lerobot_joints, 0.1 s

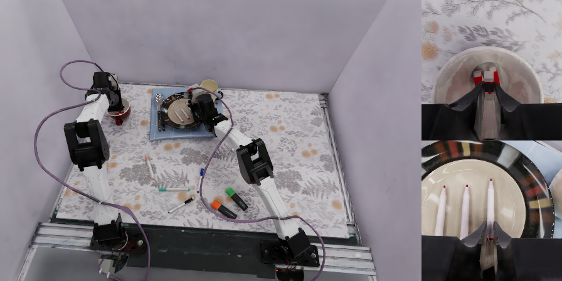R joints 34 157 132 0 -3 -1, 593 101 34, 73 54 -42, 60 -80 1, 7. L joints 13 134 113 -31 0 0, 559 438 58, 60 15 -79, 24 -97 0, 12. Camera -132 -20 943, 53 2 -85, 7 -100 1
{"right_j1.pos": 33.6, "right_j2.pos": 157.2, "right_j3.pos": 132.4, "right_j4.pos": 0.2, "right_j5.pos": -2.9, "right_j6.pos": -1.2, "right_grip.pos": 8, "left_j1.pos": 13.1, "left_j2.pos": 133.9, "left_j3.pos": 112.6, "left_j4.pos": -30.8, "left_j5.pos": -0.4, "left_j6.pos": 0.2, "left_grip.pos": 13}

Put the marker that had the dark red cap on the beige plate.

{"right_j1.pos": 33.5, "right_j2.pos": 157.5, "right_j3.pos": 132.7, "right_j4.pos": -0.9, "right_j5.pos": -3.0, "right_j6.pos": -0.8, "right_grip.pos": 23, "left_j1.pos": 13.2, "left_j2.pos": 133.4, "left_j3.pos": 112.1, "left_j4.pos": -30.4, "left_j5.pos": -0.3, "left_j6.pos": 0.1, "left_grip.pos": 27}
